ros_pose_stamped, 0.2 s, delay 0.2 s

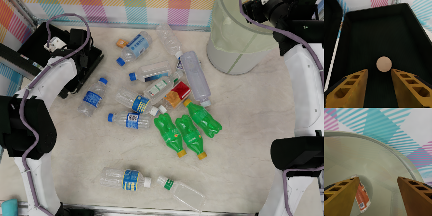R 665 -276 275, 89 4 -45, 28 -83 48, 78. L 548 383 31, 34 63 -70, 85 -52 -6, 46. Camera 157 -6 753, 30 1 -95, 5 -100 0
right_pose: {position: {x: 0.6652, y: -0.2764, z: 0.2748}, orientation: {x: 0.811, y: 0.257, z: 0.509, w: 0.135}}
right_gripper: {position: 0.0776}
left_pose: {position: {x: 0.5482, y: 0.3830, z: 0.0314}, orientation: {x: -0.809, y: -0.439, z: -0.325, w: 0.215}}
left_gripper: {position: 0.0456}

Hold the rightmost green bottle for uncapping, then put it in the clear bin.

right_pose: {position: {x: 0.6623, y: -0.2763, z: 0.2882}, orientation: {x: 0.802, y: 0.255, z: 0.521, w: 0.139}}
right_gripper: {position: 0.0780}
left_pose: {position: {x: 0.5400, y: 0.3398, z: 0.0891}, orientation: {x: -0.823, y: -0.392, z: -0.369, w: 0.181}}
left_gripper: {position: 0.0465}
